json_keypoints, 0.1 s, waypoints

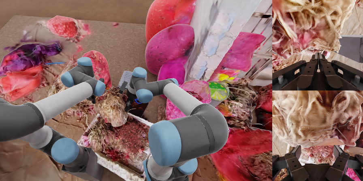R 325 18 720, -21 21 -95, 95 -20 -25, 70. L 340 249 730, -31 -7 -95, -95 8 31, 1. Camera -171 -45 1630, 57 2 -82, 8 -100 3
{"right": {"points": [350.9, -6.3, 834.8, 282.5, 27.2, 731.7, 367.9, 9.6, 708.7]}, "left": {"points": [377.0, 257.4, 843.7, 329.6, 250.0, 733.2, 349.6, 248.3, 726.8]}}

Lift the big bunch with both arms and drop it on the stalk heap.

{"right": {"points": [363.9, 26.7, 828.4, 295.7, 62.0, 725.7, 381.4, 45.1, 702.7]}, "left": {"points": [396.3, 282.9, 837.9, 350.3, 273.6, 727.0, 369.4, 271.9, 721.0]}}
